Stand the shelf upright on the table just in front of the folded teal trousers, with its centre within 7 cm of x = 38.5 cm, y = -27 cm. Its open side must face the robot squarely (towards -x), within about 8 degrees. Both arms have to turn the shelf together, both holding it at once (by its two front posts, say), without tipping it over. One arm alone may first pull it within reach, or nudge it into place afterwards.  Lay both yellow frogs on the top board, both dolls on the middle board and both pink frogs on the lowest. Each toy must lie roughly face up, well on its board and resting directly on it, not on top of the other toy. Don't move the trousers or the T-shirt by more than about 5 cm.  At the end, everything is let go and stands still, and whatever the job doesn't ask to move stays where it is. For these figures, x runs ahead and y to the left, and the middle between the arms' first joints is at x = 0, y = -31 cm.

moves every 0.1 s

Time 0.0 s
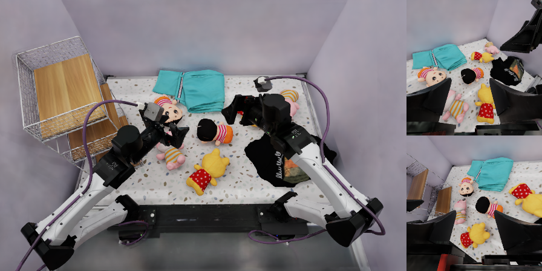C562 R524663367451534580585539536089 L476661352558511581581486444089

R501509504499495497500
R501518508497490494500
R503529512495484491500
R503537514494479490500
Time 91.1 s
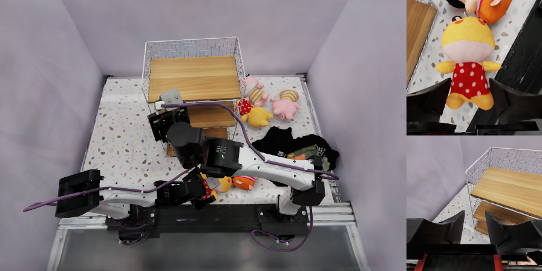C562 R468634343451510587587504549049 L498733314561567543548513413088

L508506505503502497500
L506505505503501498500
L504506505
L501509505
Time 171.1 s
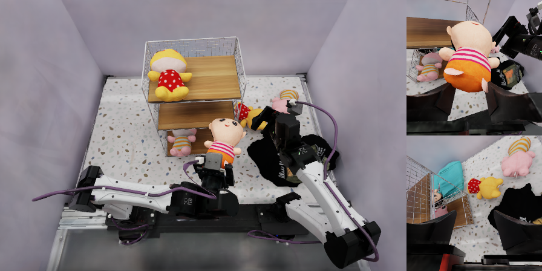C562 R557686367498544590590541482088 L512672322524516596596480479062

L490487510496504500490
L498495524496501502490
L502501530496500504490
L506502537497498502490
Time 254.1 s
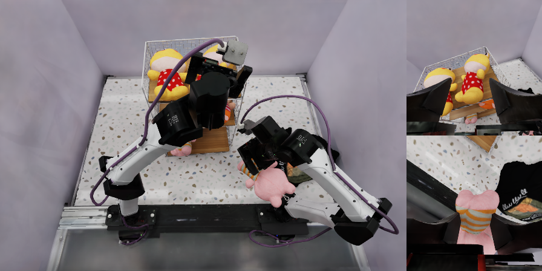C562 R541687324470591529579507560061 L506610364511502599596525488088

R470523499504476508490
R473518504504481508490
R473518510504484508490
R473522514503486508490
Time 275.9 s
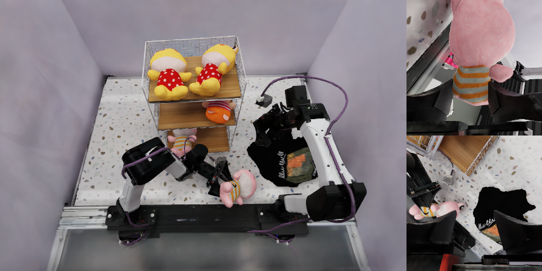C562 R555692355451582530570516570088 L525718307587518454541421546067

L489506494
L489506494
L490505495
L494504496
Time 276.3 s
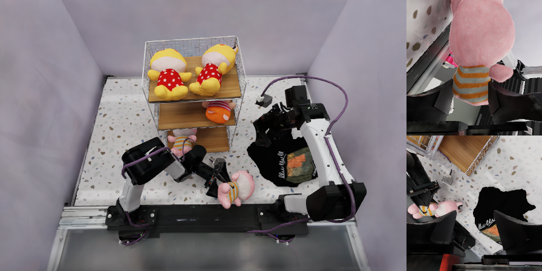C562 R555692355451582530570516570088 L523718306586517452541421546067

L496503497
L498502498
L499502499
hold
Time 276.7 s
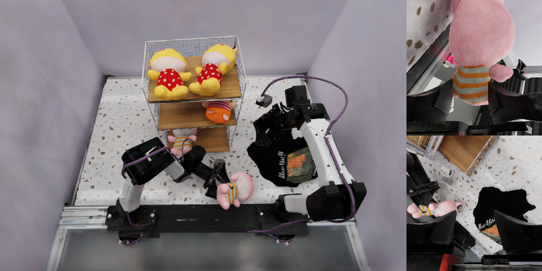C562 R555692355451582530570516570088 L522719305586517452542422546067

hold
hold
hold
hold
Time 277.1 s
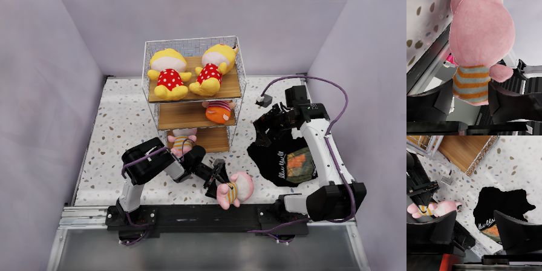C562 R555692355451582530570516570088 L522719305586517452541421546067

L501501500500500501523
L501501500500500501523
L501501501499500501522
hold
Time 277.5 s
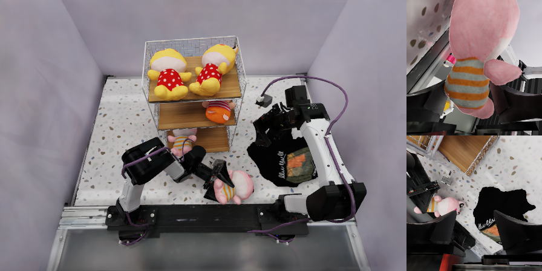C562 R555692355451582530570516570088 L522719305586518451543422546088

L501499501
L501498501
L501498501
L491495507
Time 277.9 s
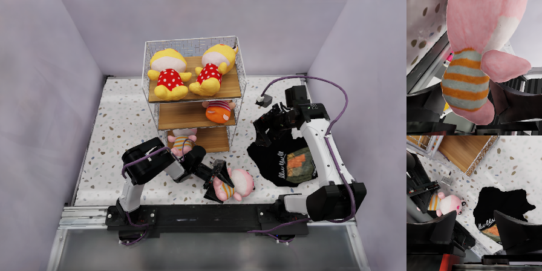C562 R555692355451582530570516570088 L521720305585518451543423547088

L481493513
L471490518
L467487517
L472485509502502497500
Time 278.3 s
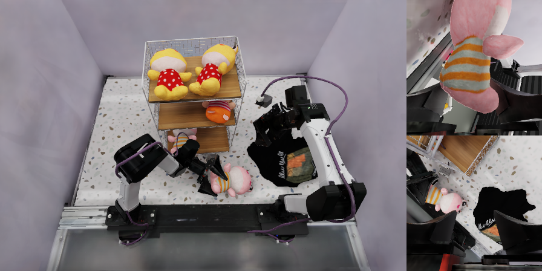C562 R555692355451582530570516570088 L515718312587518455541423548088

L476488503501504498500
L478492500500504499500
L480493500500503499500
L483491502
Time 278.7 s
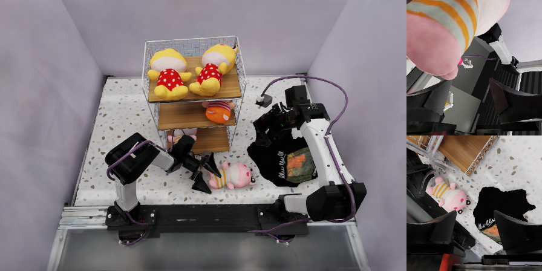C562 R555692355451582530570516570088 L509717314587518454542423548088

L486490501501503498500
L488490500501503498500
L490490501501503498500
L491487504502502497500
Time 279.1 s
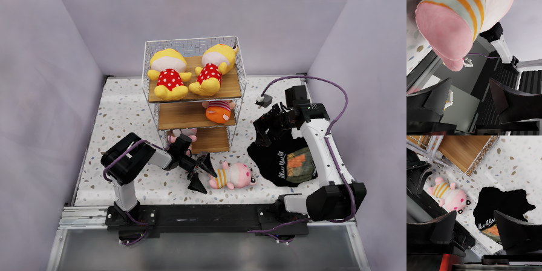C562 R555692355451582530570516570088 L505718314586519453544425549088

L493486505503502496500
L495485504503502496500
L498486502503502496500
L499487501502502496500
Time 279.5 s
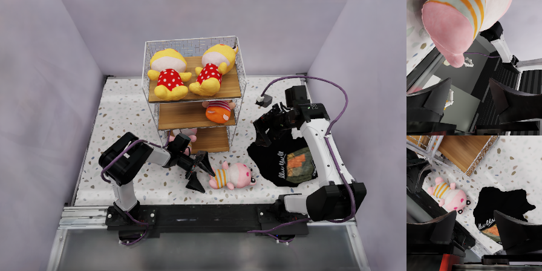C562 R555692355451582530570516570088 L504718315586520453544425549088

L500486501502502495500
L501486502502502495500
L501486502502502495500
L501488503502502496500
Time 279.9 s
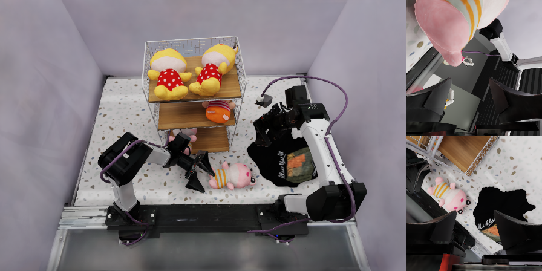C562 R555692355451582530570516570088 L504716315586518452543423548088

L501491502502501497500
L500496501
hold
L499502499
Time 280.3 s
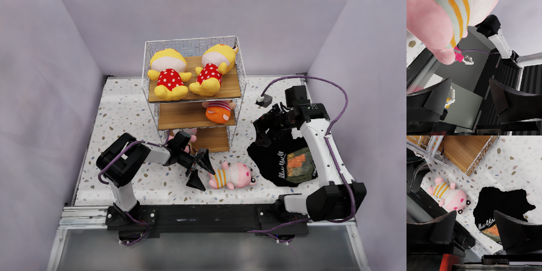C562 R555692355451582530570516570088 L504714316586517452541421546088

L499502499
L500502500
L500502499
L500502499
L500502499
L500502499
L500502499
L500502500
L500502500
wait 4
L499502499
L499501488505501500500
L499501477511503499500
L499500467518505498500
L501497463526507495500
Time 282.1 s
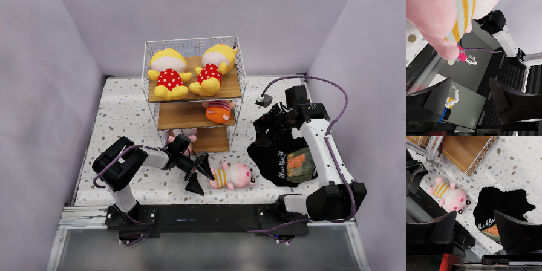C562 R555692355451582530570516570088 L503714309584520450542418539088

L501498467529506494500
L500502472529505494500
L501505480528504494500
L503505485528504493500
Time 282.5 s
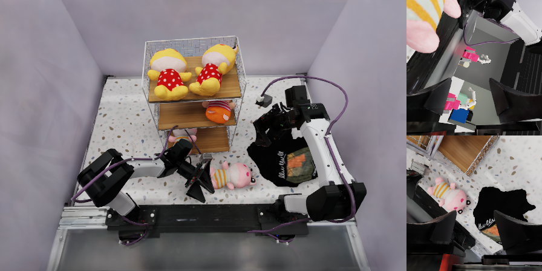C562 R555692355451582530570516570088 L504711301583526451537408513088

L505504491528503493500
L507503494528503492500
L508501499529503492500
L510500503529503491500
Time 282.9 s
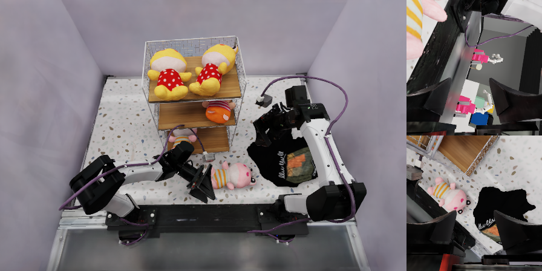C562 R555692355451582530570516570088 L505711298583531454530405489088

L513497509530502491500
L517492514531502490500
L521487519533503490500
L523485522534503490500
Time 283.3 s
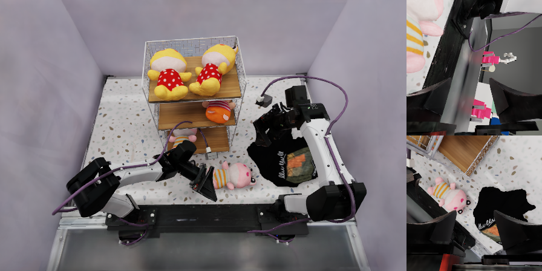C562 R555692355451582530570516570088 L508711301584536460522409465088

L522486525534503491500
L520488526534503492500
L519490529533503494500
L520490531534504496500
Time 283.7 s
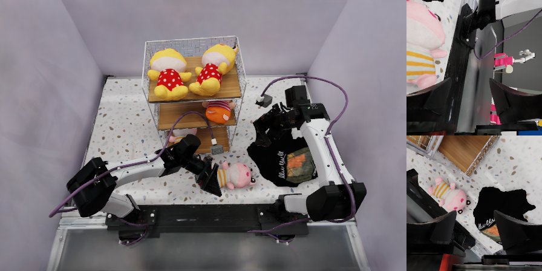C562 R555692355451582530570516570088 L513707308586540469515421440088

L519494533533504498500
L517499534533505501500
L513506535532506505500
L510509535532507507500
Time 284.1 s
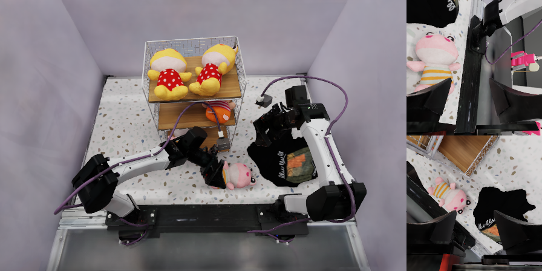C562 R555692355451582530570516570088 L517706317585548477512440421088

L507514536531508509500
L503518533528509511500
L501516526522507509500
L499517519517506508500
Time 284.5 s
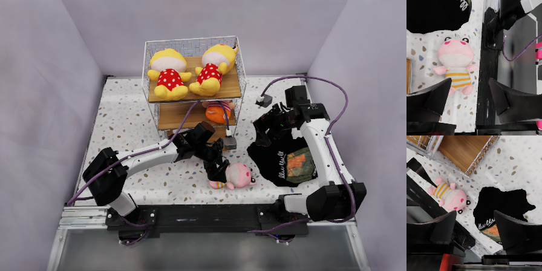C562 R555692355451582530570516570088 L518711325578560482510459409088

L498515514514505506500
L501513512512505505500
L503511512510504504500
L504508511509504503500
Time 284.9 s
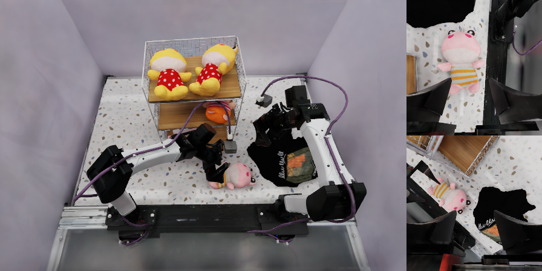C562 R555692355451582530570516570088 L517717326574565483509465407088

L505505510509503503500
L505503510508503502500
L506503509508503502500
L506502508508503502500
